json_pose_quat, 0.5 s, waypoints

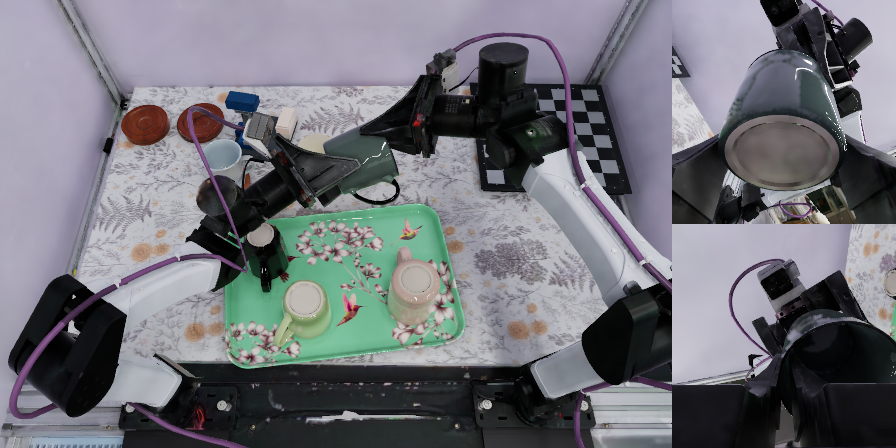R 307 -26 384, 30 93 -21, -5 -21 -98, 8. L 277 3 332, 48 -83 27, -43 4 90, 86. Camera -182 7 948, 51 2 -86, 0 -100 -3
{"right": {"position": [0.307, -0.026, 0.384], "rotation": [0.619, -0.771, 0.113, -0.103], "gripper": 0.008}, "left": {"position": [0.277, 0.003, 0.332], "rotation": [0.720, 0.601, 0.050, 0.343], "gripper": 0.086}}

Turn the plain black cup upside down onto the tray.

{"right": {"position": [0.307, -0.026, 0.383], "rotation": [0.617, -0.773, 0.107, -0.100], "gripper": 0.033}, "left": {"position": [0.277, 0.004, 0.334], "rotation": [0.723, 0.597, 0.048, 0.344], "gripper": 0.045}}
